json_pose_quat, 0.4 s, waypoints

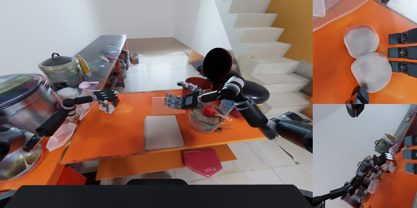R 610 -117 301, 4 87 50, 3 -50 87, 114, tips -109 -41 144, -160 -172 132, -134 -193 131, -109 -214 122. L 714 412 44, -4 37 -93, 99 -10 -8, 75, tips -111 55 138, -130 139 138, -106 159 137, -80 177 129. Base. Camera 37 1 686, 75 0 -66, 0 -100 0
{"right": {"position": [0.610, -0.117, 0.301], "rotation": [0.004, -0.027, -0.501, -0.865], "gripper": 0.114, "thumb": [-0.109, -0.041, 0.144], "index": [-0.160, -0.172, 0.132], "middle": [-0.134, -0.193, 0.131], "ring": [-0.109, -0.214, 0.122]}, "left": {"position": [0.714, 0.412, 0.044], "rotation": [0.154, -0.734, -0.651, -0.113], "gripper": 0.075, "thumb": [-0.111, 0.055, 0.138], "index": [-0.130, 0.139, 0.138], "middle": [-0.106, 0.159, 0.137], "ring": [-0.080, 0.177, 0.129]}, "base": [0.000, 0.000, 0.000]}

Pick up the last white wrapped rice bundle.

{"right": {"rotation": [0.005, -0.027, -0.501, -0.865], "thumb": [-0.109, -0.042, 0.144], "index": [-0.160, -0.171, 0.132], "ring": [-0.109, -0.213, 0.122]}, "left": {"position": [0.724, 0.398, 0.039], "rotation": [0.154, -0.734, -0.652, -0.112], "gripper": 0.052, "thumb": [-0.110, 0.058, 0.136], "index": [-0.120, 0.127, 0.135], "middle": [-0.091, 0.140, 0.134], "ring": [-0.066, 0.158, 0.127]}}
